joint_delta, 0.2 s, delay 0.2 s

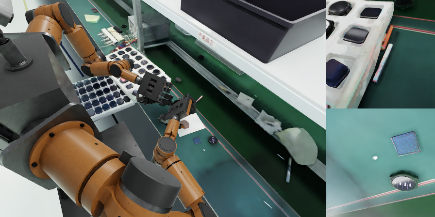R joints 119 -68 24 103 -40 -49 -146, 437 -218 67, 31 -44 -84, -94 -26 -21, 76, tips -95 -68 154, -122 -148 155, -98 -166 152, -38 -91 42, -19 -109 34. L joints -103 -99 -67 97 -22 -27 -119, 398 -31 86, 39 23 -89, 84 -48 24, 53, tips -94 72 150, -111 134 151, -80 144 151, -37 90 42, -18 109 35. Camera 70 -559 823, 32 51 -80, 84 -54 0

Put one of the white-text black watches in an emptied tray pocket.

R500500500500500500500499t500499499i500500500m500499500r500500500l500500500 L538472523514405690637499t500499501i500500500m500500500r500500500l500500500
